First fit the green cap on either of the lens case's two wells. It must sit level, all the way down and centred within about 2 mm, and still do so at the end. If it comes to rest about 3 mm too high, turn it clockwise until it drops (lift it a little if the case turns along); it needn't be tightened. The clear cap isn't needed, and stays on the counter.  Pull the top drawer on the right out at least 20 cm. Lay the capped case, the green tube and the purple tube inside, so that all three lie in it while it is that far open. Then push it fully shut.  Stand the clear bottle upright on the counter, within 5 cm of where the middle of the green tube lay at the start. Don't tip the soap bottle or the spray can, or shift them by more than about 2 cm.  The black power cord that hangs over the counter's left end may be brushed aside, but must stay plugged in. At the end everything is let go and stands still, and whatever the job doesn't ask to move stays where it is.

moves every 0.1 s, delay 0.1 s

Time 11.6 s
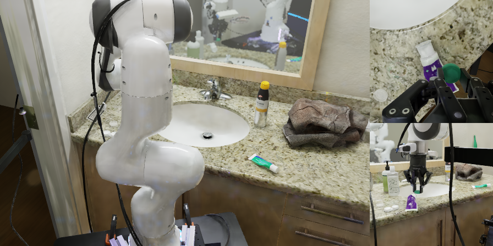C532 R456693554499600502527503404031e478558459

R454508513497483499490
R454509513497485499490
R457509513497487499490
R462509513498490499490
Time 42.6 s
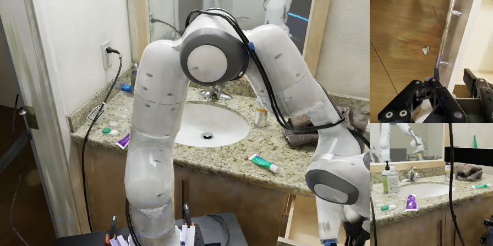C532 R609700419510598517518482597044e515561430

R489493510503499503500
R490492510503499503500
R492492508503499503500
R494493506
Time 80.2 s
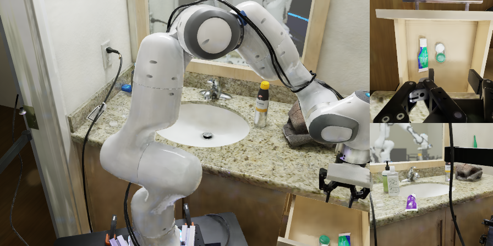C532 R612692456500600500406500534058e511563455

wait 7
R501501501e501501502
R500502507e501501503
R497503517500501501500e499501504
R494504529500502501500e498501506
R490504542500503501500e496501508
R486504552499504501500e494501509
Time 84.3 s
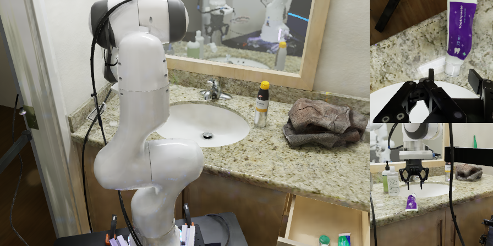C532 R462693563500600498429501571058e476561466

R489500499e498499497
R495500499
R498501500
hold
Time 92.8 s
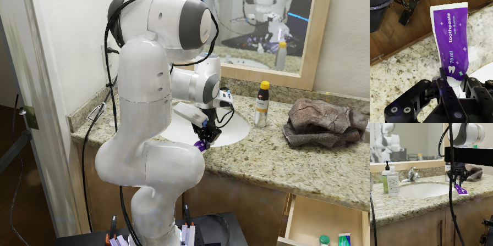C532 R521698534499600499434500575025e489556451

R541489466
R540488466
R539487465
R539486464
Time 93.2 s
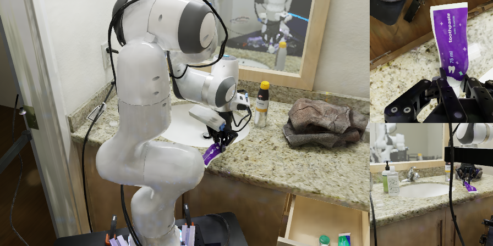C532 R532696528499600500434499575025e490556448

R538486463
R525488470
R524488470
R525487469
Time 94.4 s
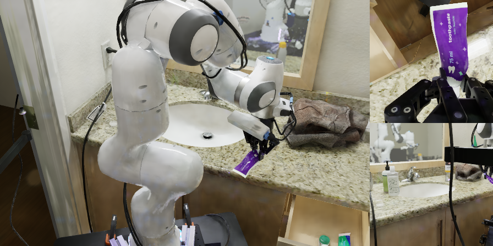C532 R562689507500600502434498575025e494555437

R534484466497498500490
R526486471
R527487470497499500490
R528489469498498500490
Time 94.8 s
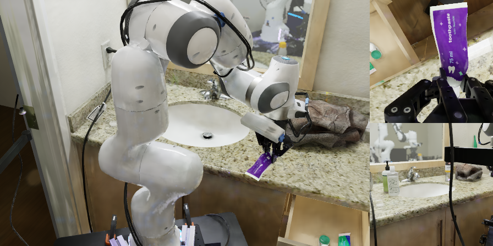C532 R571686500500600502434498575025e495555435

R533489465498498500490
R537493461498495502490
R538496460498493503490
R537500462498492505490
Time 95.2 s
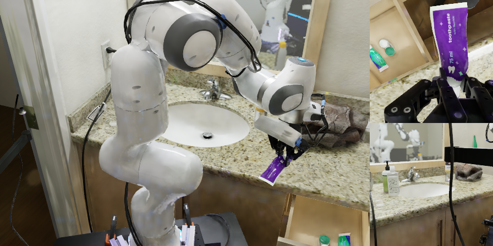C532 R581683491500600503432498573025e496555435

R536509465498491506490
R535516467498490506490
R532527470498489506490
R529535472498489506490
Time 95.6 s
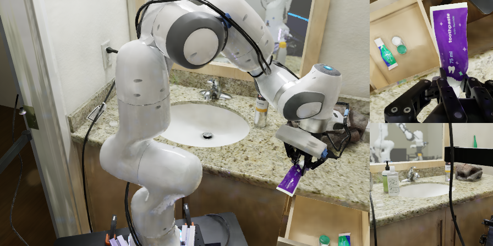C532 R590685482496600505425494566025e500556439

R526539474498489506490
R522544477499489506490
R519548481499489506490
R516549485500489506490
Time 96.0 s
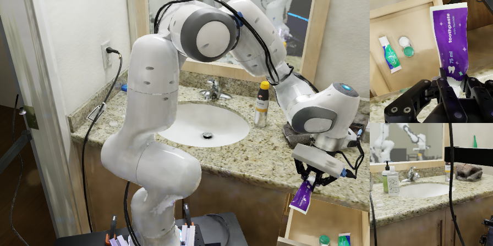C532 R596695475491599505419489558025e508561451

R513551489500489506490
R512552491501489506490
R511552493501489506490
R510553494502490506490
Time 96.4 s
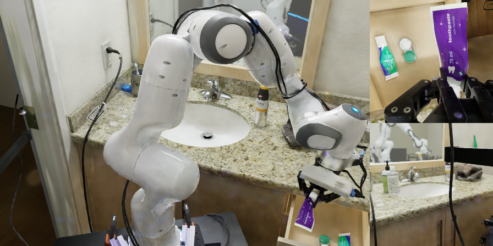C532 R599709472485599505414485548025e518568460

R509553495502490506490
R508553496503490506490
R507550496503492505490
R507548497503494504490
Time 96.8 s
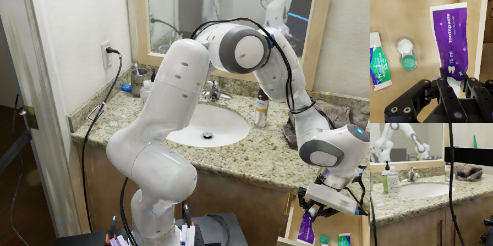C532 R599724471479598505410479538025e527577465

R506545498502496502490
R507542499
R507530499
R507519499
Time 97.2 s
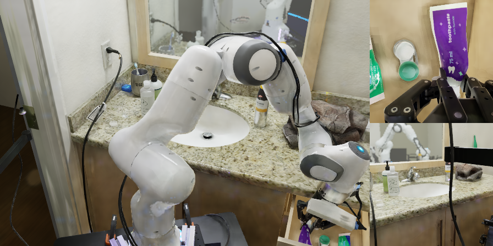C532 R599735470476597506409475534025e534585468

R507509499500501499521
R507504499501501499521
R506503498501501499521
R505504498501501499514
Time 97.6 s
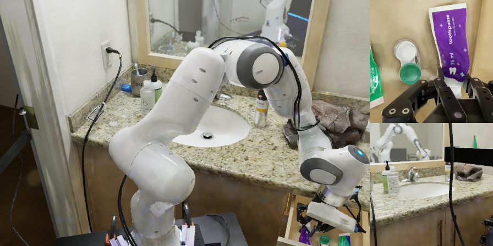C532 R600739471476597506409475533036e536588469

R504504497500501499505
R502503498
R501502499
hold
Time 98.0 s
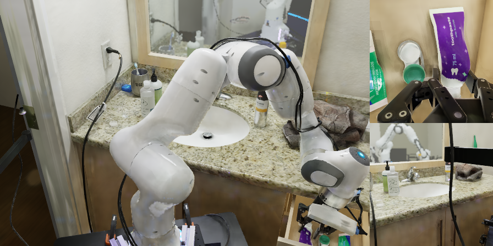C532 R601740470477597506409476534046e537588468

hold
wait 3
R499482500
R499465500
R496445492500500501491
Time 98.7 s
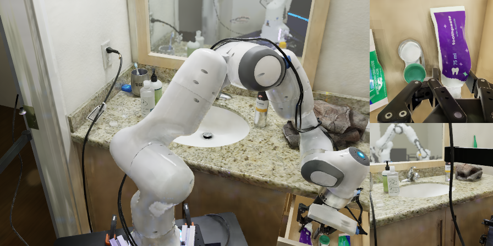C532 R602739470477597506409476534046e537587467

R490427484499500501491
R479419474499500503481
R474437479500501503489
R468440476500501504491
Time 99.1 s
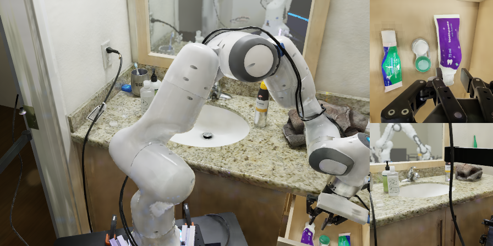C532 R605724466480598506408479533031e532579463

R468454480499501504500
R470462482499501504500
R474474490499501504500
R477483494499500504500
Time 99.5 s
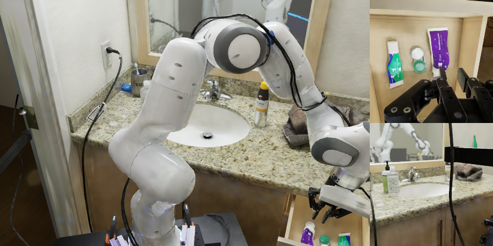C532 R603712461480598507408479533026e525571457

R479489497498500504500
R481492497498500504500
R482492497498500504500
R483492497498500504500
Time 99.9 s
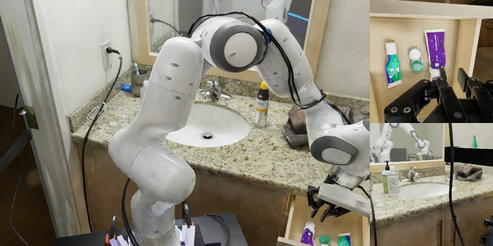C532 R601710461479598508408478533026e523569456

R486492498
R491493499
R495495499
R498498499
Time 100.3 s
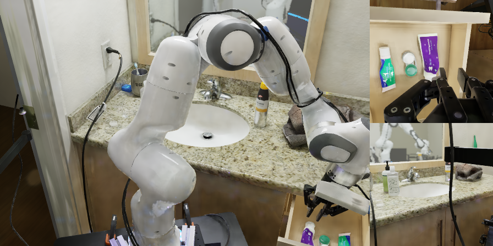C532 R597709460476597506409476534026e521568455

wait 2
R502502500
R502502500
R502502500
R502502500
R502502500
R502502500
R502502500
R503502485499500496500
R503502470499500493500
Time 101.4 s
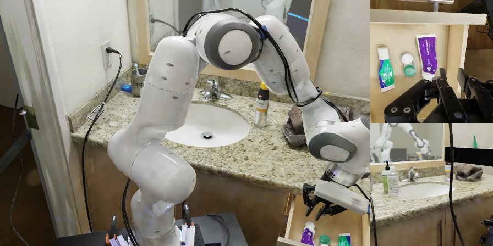C532 R597708460476597506409475534026e521567454

R504502459499500491500
R503503452500500489500
R503502451500499488500
R503501451501499487500
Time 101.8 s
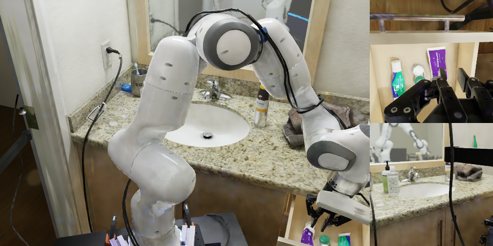C532 R599710448483598504408483536026e521567452

R504503453501499487500
R505505454501499486500
R506508456501499487500
R506513459502499490500
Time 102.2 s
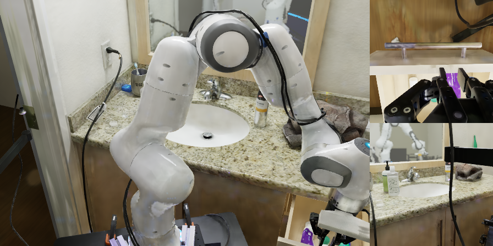C532 R601712433493600501407493535026e522566448

R507518461502499493500
R509527464502499495500
R511535466501499496500
R512544474500500497500
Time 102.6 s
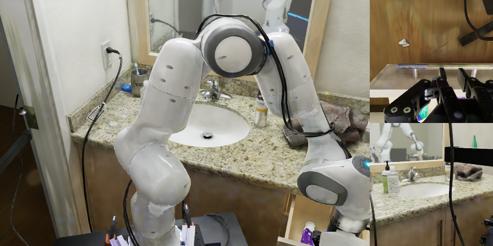C532 R601715423498600503406497535026e524567445

R513550481
R515545496
R517537508501499497500
R522524523503499496500
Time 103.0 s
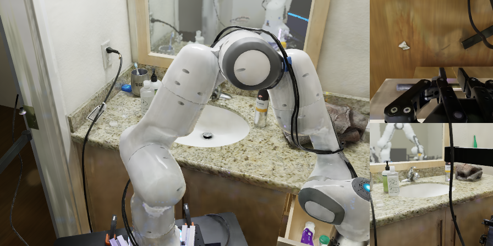C532 R602726418499600504407497535026e533574444

R525514533506500494500
R525507534506500494500
R527504541509500493500
R528503546511500492500
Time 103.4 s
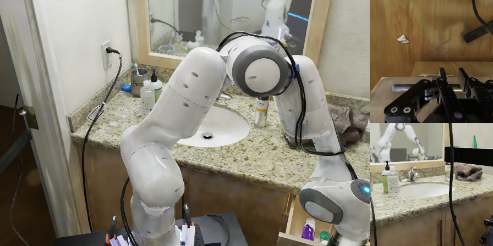C532 R605732425500600507406497535026e537578446

R529503548513501492500
R529503548515501491500
R529504548516501491500
R529504547517501491500
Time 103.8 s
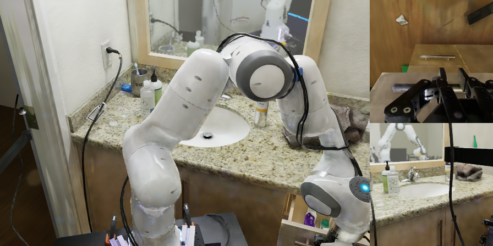C532 R610732439504598518406498534026e538578444

R529504548517501491500
R529504549518500491500
R529504549518500491500
R529504551519500492500
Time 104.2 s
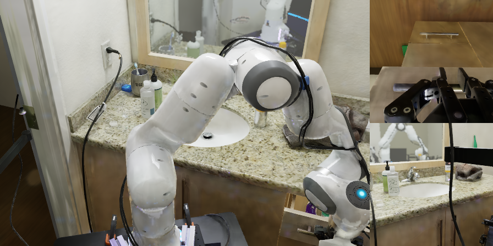C532 R616733454512593535406499534026e541581440

R529503552519501492500
R529503551518501492500
R526502544513501494500
R523502537508501495500
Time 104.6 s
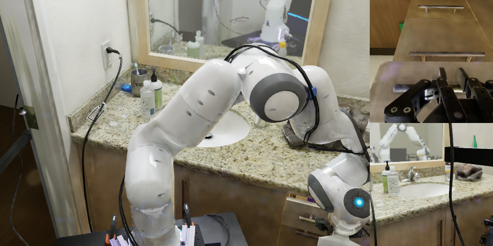C532 R620733466516586548406499534026e544584438

R522501534505501496500
R522500535504501497500
R519500527503501497500
R516500519502502498500
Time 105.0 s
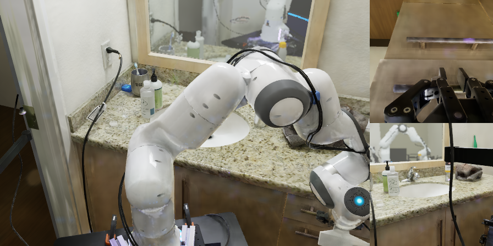C532 R624734476517583553405498533026e547587439

R513500512501503498500
R511500507501503498500
R511500506501503498500
R510500506501503498500
